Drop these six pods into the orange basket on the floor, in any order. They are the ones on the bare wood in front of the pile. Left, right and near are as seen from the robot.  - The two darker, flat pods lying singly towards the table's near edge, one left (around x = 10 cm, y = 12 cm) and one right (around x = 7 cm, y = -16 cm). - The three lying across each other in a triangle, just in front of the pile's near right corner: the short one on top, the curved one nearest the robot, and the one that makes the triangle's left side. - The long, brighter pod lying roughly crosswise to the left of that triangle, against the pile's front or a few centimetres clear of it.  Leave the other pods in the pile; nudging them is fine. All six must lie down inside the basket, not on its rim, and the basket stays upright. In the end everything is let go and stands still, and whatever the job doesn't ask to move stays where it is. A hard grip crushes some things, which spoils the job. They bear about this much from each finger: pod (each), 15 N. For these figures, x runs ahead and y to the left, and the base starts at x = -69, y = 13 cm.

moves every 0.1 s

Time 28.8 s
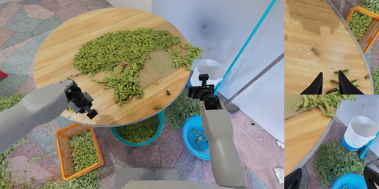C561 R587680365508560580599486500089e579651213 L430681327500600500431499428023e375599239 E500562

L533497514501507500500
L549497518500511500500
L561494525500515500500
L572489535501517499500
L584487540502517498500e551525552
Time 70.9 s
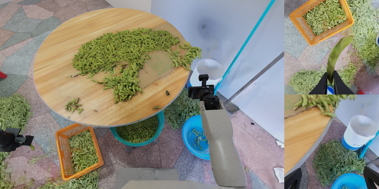C561 R587680365508560580599486500089e579651213 L354689283500600500496500400010e356553211 E500562

L501502500
hold
hold
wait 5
L500500500500500500522
L500500500500500500522
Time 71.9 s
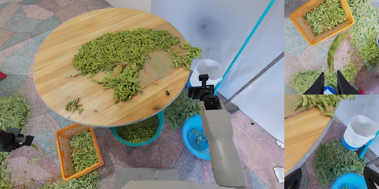C561 R587680365508560580599486500089e579651213 L355689283500600500495500400024e356553211 E500562

L510500503500500500512
L520500506
L540499513
L556498518
L570496525500499499500
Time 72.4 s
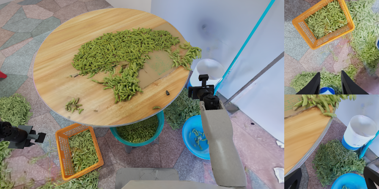C561 R587680365508560580599486500089e579651213 L370689287499600499496499400030e356556214 E500562

L575495527
L576496527501499498500
L576496525
L575496524500499498500
L576495525500498498500
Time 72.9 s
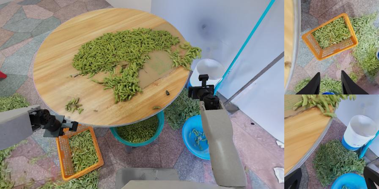C561 R587680365508560580599486500089e579651213 L406686299499600500499500400030e359566226 E500562

L576495525e514540530
L577495525500499498500e518544530
L581499521e523549535
L589503517498498499500e529551541
L595502519498498497500e535551547
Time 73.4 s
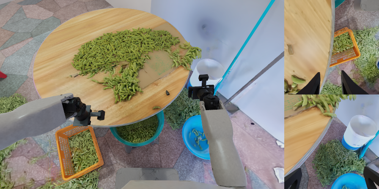C561 R587680365508560580599486500089e579651213 L437684310500600500502500400030e367583241 E500562

L596496525499498497500e540549551
L594493530e546546553
L596492532501498499500e554551550
L597493533501497499500e579596516
Re500503500 L578494524500498499500e568586503
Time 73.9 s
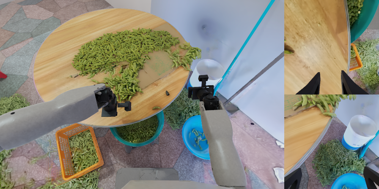C561 R587681365508560579599486500089e579651213 L466680323501600503502503400030e383601255 E500562

L587501517498497498500e584596499
L599504515496496498500e601596502
R500502500 L611501520497495498500e616591509
L622496529498495498500e629582517
L632493535498494498500e641573524
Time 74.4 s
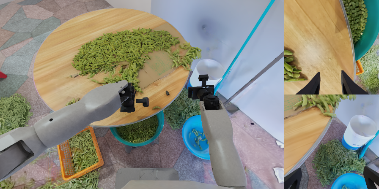C561 R587681365508560579599486500089e579651213 L488680328501600502502502400030e404621258 E500562

L638503536498495498500e647564526
L643513536497495498500e653555526
L626522529497496498500e639548517
L609529522497496498500e625543508
L591532515497497498500e608537500
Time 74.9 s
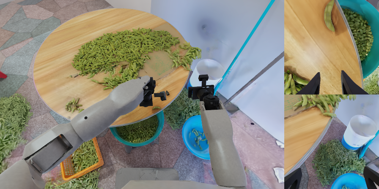C561 R587681365508560579599486500089e579651213 L510683337502600504505503400030e429632262 E500562

L573535509497498498500e591532493
L556533502496499499500e573527489
L540529497497499499500e555521487
L526520494497500499500e533514491
L512510493
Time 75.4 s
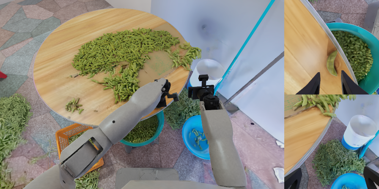C561 R587681365508560579599486500089e579651213 L528693338503600500506500400030e452640259 E500562

L499502499
L495500504
L497501502
hold
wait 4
L500507500
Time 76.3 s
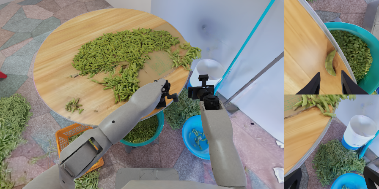C561 R587681365508560579599486500089e579651213 L527693338503600500506500400030e452640259 E500562

L500512500500499499500
L500515499
L501514496e513509487
L502512496e514509486
L505512493
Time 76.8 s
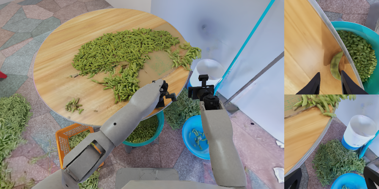C561 R587681365508560579599486500089e579651213 L526697340504600501508501400030e455642256 E500562

L503511495
L500510498
L500510498e511506489
L500508497e510506490
L503506494
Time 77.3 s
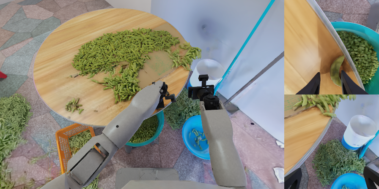C561 R587681365508560579599486500089e579651213 L526700340504600501508501400030e458643253 E500562

L504504494499500500482
L501503498500499500482
L500503498500499500491
L500503498
L500503498
L500503498
L500502499
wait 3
L500492500
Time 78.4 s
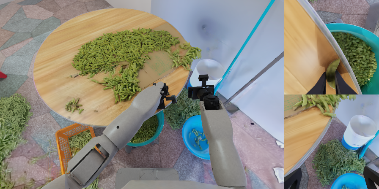C561 R587681365508560579599486500089e579651213 L526700338504600501509500400013e458643252 E500562

L500483500
L491465501
L482453501
L455464499502501501500e462500493
L433481496503501501500e452502480
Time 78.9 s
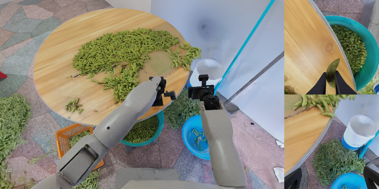C561 R587681365508560579599486500089e579651213 L518683337506600501508501400013e447642252 E500562

L422500484501501502500
L421511475498502502500
L422509477499502502500
L424506481500502502500
L425504481500503502500
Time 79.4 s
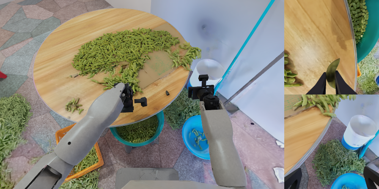C561 R587681365508560579599486500089e579651213 L481685327504600500505499400013e421640236 E500562

L426505481e439477471
L426506479500502501500e437471472
L420505479500503502500e437466470
L412503478500503502500e439462466
L406504477500503503500e440458464
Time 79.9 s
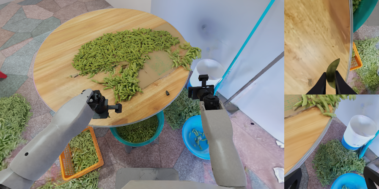C561 R587681365508560579599486500089e579651213 L449687319504600500502500400013e398628223 E500562

L406505474500503502500e444456463
L408505473499503502500e449454463
L411505471499503502500e455454465
L442505479499502502500e472469477
L445505479e476471480
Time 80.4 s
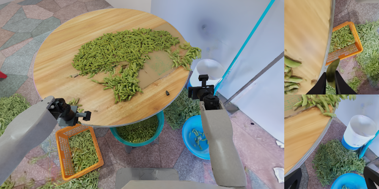C561 R587681365508560579599486500089e579651213 L414687310501600501499501400013e379611210 E500562

L466504487
L460506482498502501500
L469503490
L458504485
L467502491
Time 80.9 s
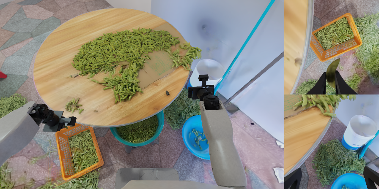C561 R587681365508560579599486500089e579651213 L397688304501600500498500400013e373601203 E500562

L459504485499501501500
L468503488
L460504484
L468502490500502500500
L459504485
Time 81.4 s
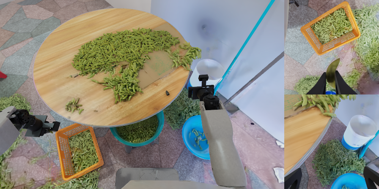C561 R587681365508560579599486500089e579651213 L379689299501600500496500400013e368593199 E500562

L449504484
L457505483
L471505487e494487498
L491502496e496492501
L498500499
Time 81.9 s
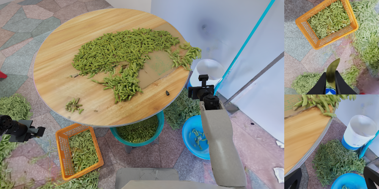C561 R587681365508560579599486500089e579651213 L364690293501600499496499400013e366587197 E500562

L500499502
L501500502
L500500502
L500500503
L501500502
L500500502
hold
L500500501500501501532
L500499501500501501532
L500496499500500500535
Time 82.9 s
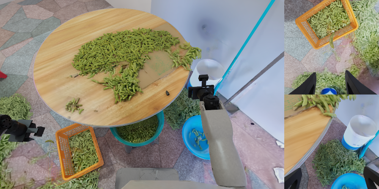C561 R587681365508560579599486500089e579651213 L363690293500600499495499400046e365586196 E500562

L502495495500500500519
L503489488500500500509
L505485483
L506485479
L507488478e513517471
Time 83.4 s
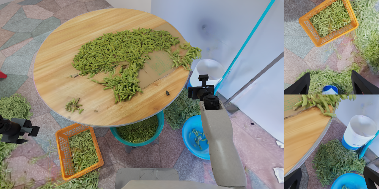C561 R587681365508560579599486500089e579651213 L364679291499600501494501400059e365582191 E500562

L505499482e513521478
L505506490e509516488
L502504496
hold
L498498502
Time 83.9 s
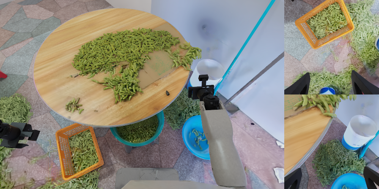C561 R587681365508560579599486500089e579651213 L366680287501600500495500400059e368587186 E500562

hold
L499502499
L499502499
hold
hold
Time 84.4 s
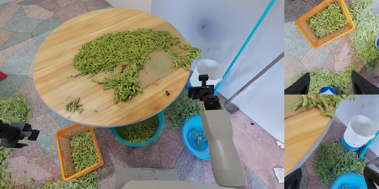C561 R587681365508560579599486500089e579651213 L365680287501600500495500400059e368587186 E500562

hold
hold
hold
hold
hold
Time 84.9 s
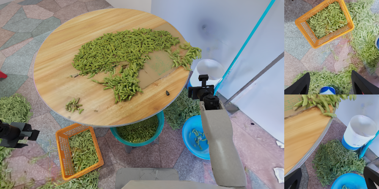C561 R587681365508560579599486500089e579651213 L365680287501600500495500400059e368587186 E500562

hold
hold
hold
hold
hold
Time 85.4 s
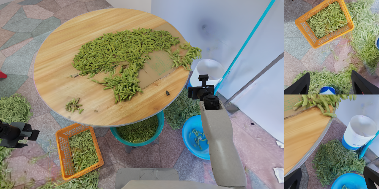C561 R587681365508560579599486500089e579651213 L365680287501600500495500400059e368587186 E500562

done
